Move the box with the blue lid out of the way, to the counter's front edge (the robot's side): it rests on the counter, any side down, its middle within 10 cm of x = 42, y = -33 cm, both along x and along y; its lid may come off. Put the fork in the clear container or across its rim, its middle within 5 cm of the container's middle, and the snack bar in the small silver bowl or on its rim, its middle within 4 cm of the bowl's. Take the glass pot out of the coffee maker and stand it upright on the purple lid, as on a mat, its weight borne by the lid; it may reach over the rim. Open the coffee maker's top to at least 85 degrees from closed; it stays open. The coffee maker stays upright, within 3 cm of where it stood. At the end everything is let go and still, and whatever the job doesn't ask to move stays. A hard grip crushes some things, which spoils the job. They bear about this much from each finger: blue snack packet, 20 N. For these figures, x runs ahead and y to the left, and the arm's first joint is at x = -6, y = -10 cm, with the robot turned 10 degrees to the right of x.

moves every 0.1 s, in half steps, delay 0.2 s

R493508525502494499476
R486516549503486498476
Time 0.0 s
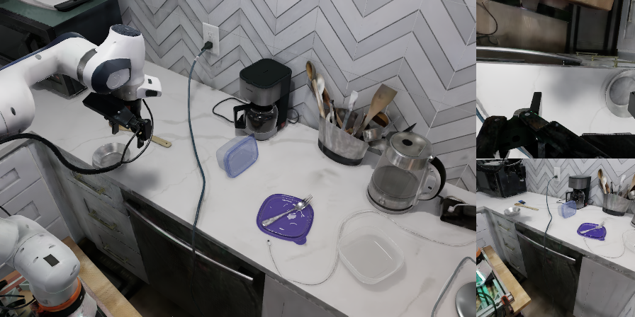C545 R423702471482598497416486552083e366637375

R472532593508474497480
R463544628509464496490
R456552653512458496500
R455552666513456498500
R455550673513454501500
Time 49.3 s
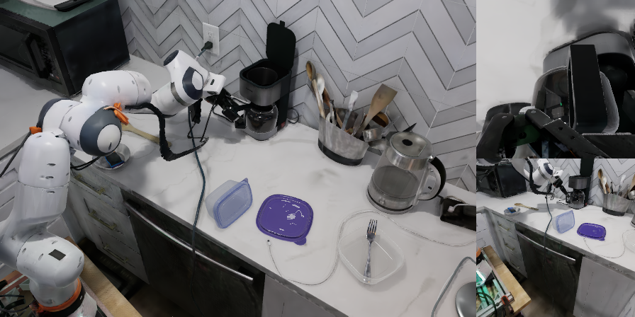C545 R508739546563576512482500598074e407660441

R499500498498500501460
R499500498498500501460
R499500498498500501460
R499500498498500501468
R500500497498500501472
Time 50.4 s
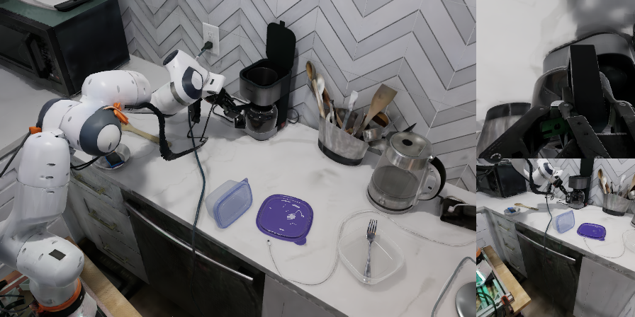C545 R507738546563576511482500598027e407660440

R414480436500526500490
R417482419500534497490
R454482396500546497490
R490484378502554496490
R537484364502562496490
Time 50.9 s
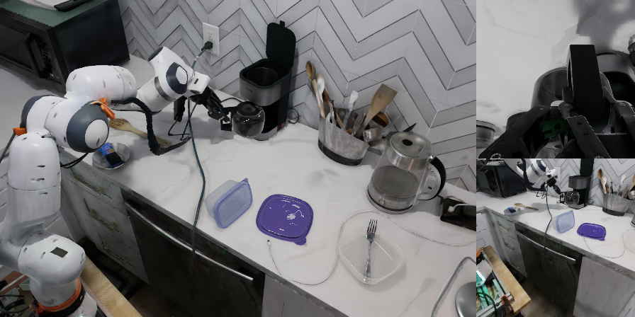C545 R492737539563578501497501600027e401654436

R568486360502566496490
R582490362502568496490
R582494369503568498490
R583494378505568497490
R587494388505570497490
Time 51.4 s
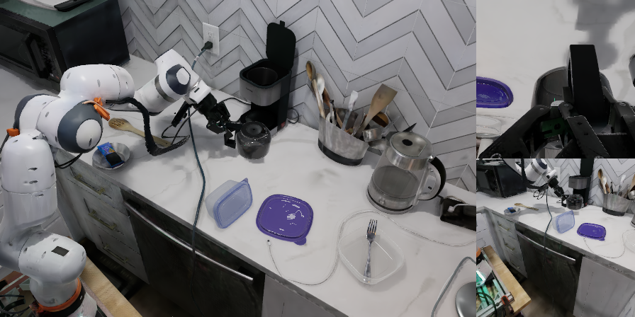C545 R502737513559577475535503593027e400652434

R589496394505570497490
R593500396503570498490
R594502397502570496490
R595502399502570496490
R596502401501570494490
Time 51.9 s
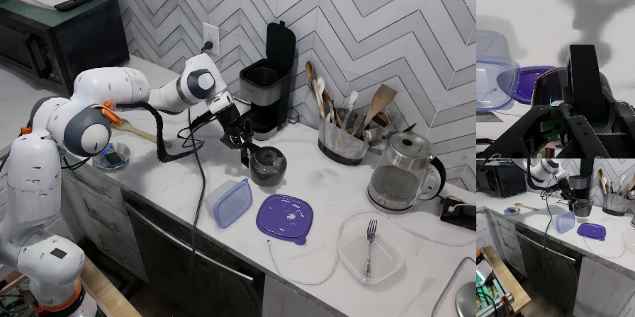C545 R514736491546577456568502574027e406655434

R596502401501570494490
R592512411501564494490
R584524421501558494490
R563542454501542494490
R543554482501526494490
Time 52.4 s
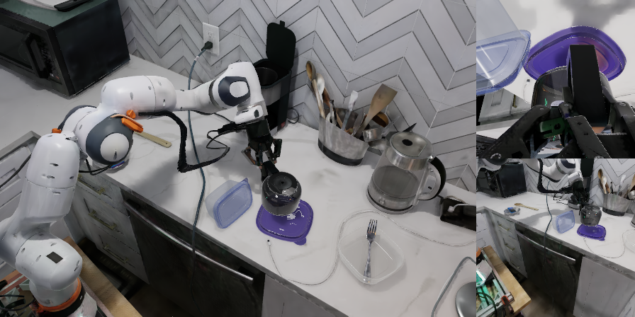C545 R529738468524577441592502540027e418665438

R525548504499514496490
R512536514499508496490
R508516514501506494490
R508502511501506494490
R509494509502506496490
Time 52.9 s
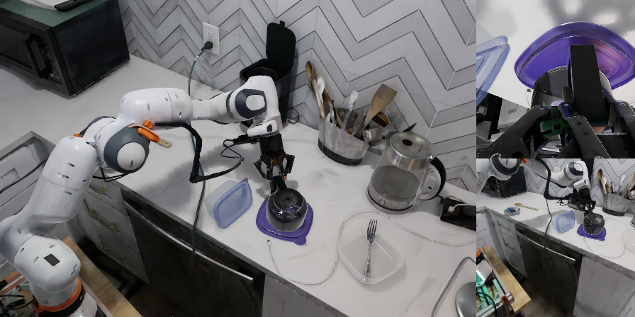C545 R535747463516576437596503528027e426674440

R509492509502504496490
R506492505502504496490
R507494503502504496490
R507496503
R506498501
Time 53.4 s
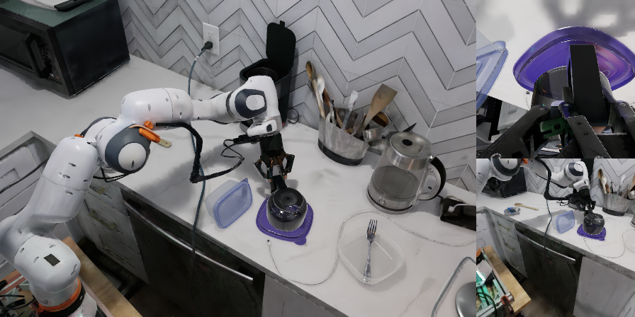C545 R535747464517577438596501527027e426675441

hold
hold
hold
hold
hold
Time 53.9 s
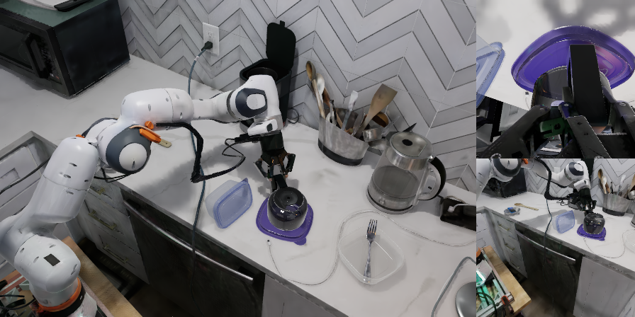C545 R536747464517577438597500526027e427676441

hold
hold
R497498500500500500540
R497498500500500500540
R497498500500500500540
R498500501500500500531
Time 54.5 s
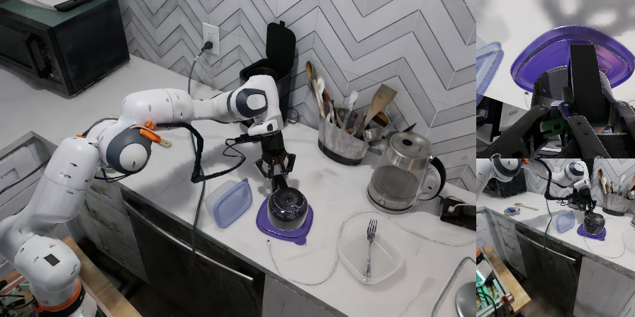C545 R536747464517576438597500526032e427676441

R492488513500500500522
R490472527500500500513
R488458538504500502500
R486450546510498503500
R490456541525498507500
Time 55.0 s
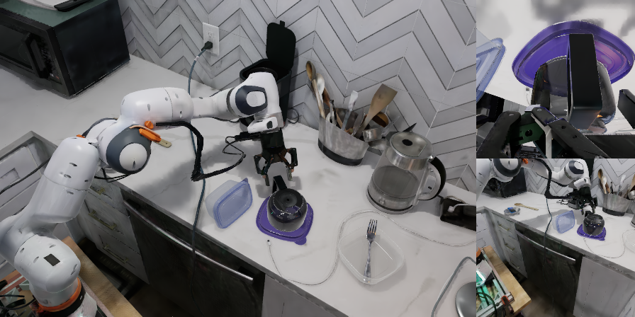C545 R535743465517576438597499525067e427676441

R494460533536498514500
R494460523549498517500
R495454518557496519500
R495448518561496518500
R492450520563496517500
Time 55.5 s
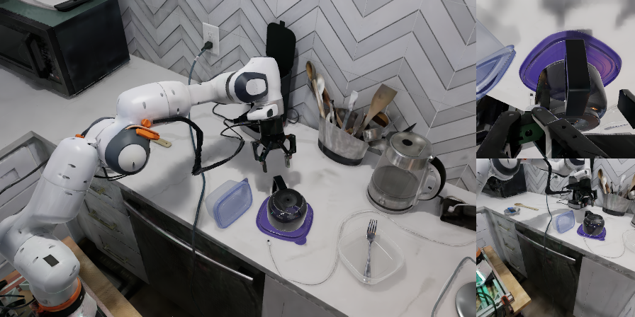C545 R534735472512586451597500524067e427673438

R488456521562496515500
R484460523559496515500
R485472520550496512500
R485482518540496509500
R488496514526496506500
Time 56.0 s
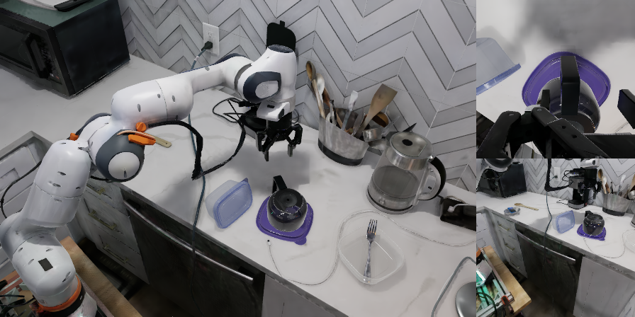C545 R534724475503599485597501524067e428664427

R488506511517496503500
R491512509508496501500
R493514507506496498500
R495512506
R497510502
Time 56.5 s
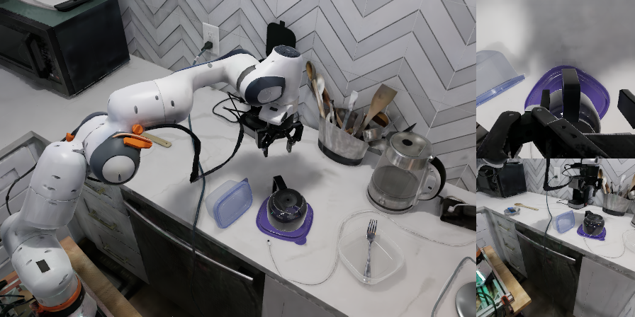C545 R533721476499600498597501525067e427661423

R494508499
R493506497
R495506496
R496504498
hold
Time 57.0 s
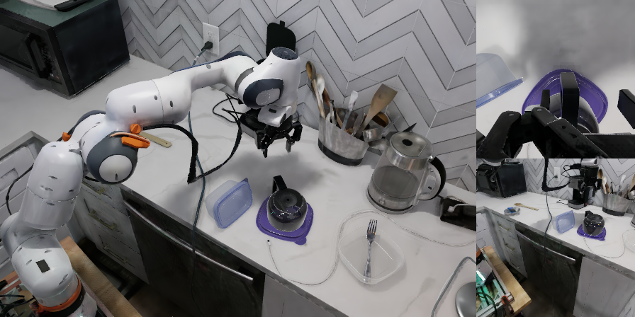C545 R533722477500600500597500526067e426659422

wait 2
R504500502
R504500502
R504500502
R504500502
R504500502
R504500502
R504500502
R504500502
R504500502
R504500502
R504500502
R504500502
R503502500
hold
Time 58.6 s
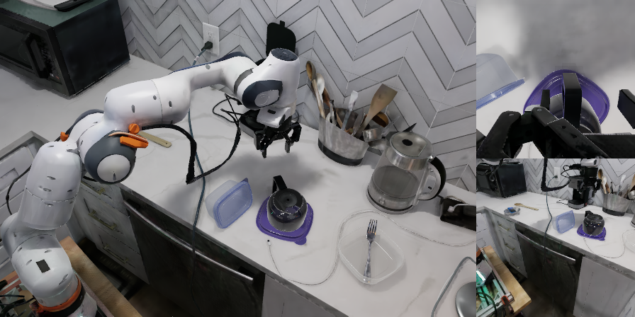C545 R532722476500600500596500526067e426659422

hold
hold
hold
hold
hold
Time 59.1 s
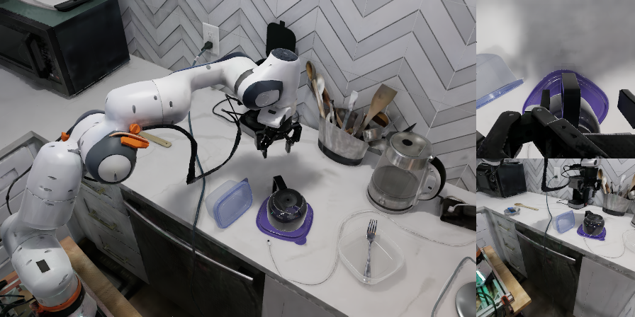C545 R532723477500600500596500526067e426659422

done
